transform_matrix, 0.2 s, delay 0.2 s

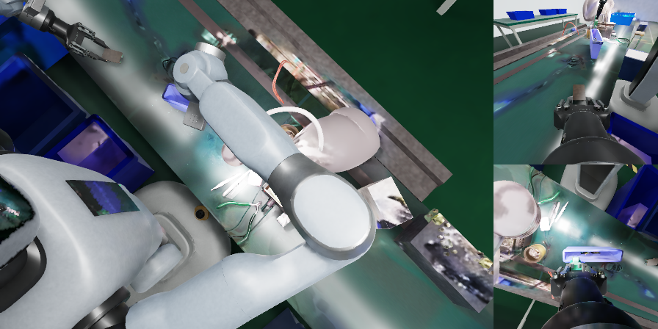R 425 92 166, 20 10 -97, -44 90 0, 32. L 281 542 17, 37 -62 -70, -86 -52 0, 41. Camera 247 -193 1010, 13 14 -98, 74 -68 0
right matrix: -0.875 -0.439 0.205 0.425 -0.428 0.898 0.097 0.092 -0.227 -0.003 -0.974 0.166; gripper: 0.032
left matrix: 0.360 -0.856 0.371 0.281 -0.595 -0.517 -0.615 0.542 0.719 0.001 -0.695 0.017; gripper: 0.041

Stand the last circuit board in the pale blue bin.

right matrix: -0.876 -0.438 0.204 0.424 -0.427 0.899 0.097 0.092 -0.226 -0.002 -0.974 0.166; gripper: 0.015
left matrix: 0.393 -0.821 0.413 0.283 -0.568 -0.570 -0.594 0.540 0.724 -0.001 -0.690 0.021; gripper: 0.015
